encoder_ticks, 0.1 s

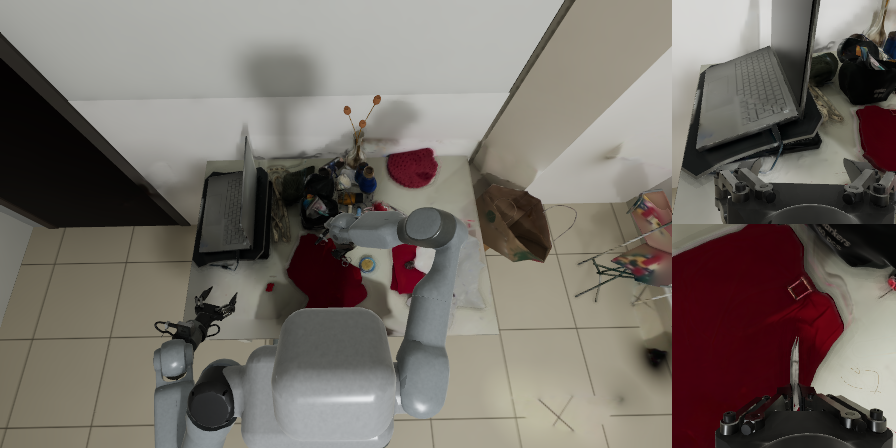R joints 39 74 -111 88 126 -41 11, 451 -64 55, -1 4 -100, 74 -67 -4, 9. L joints 117 -70 -71 -135 -25 33 31, 293 336 204, 79 -21 -58, -24 -97 2, 89. Camera 32 -44 1400, 38 0 -92, -2 -100 -1
2492,2894,787,3045,3484,1585,2173,9,3377,1252,1237,511,1769,2420,2397,89

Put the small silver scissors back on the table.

2523,2909,714,3004,3408,1607,2044,3,3377,1252,1237,511,1769,2420,2397,89
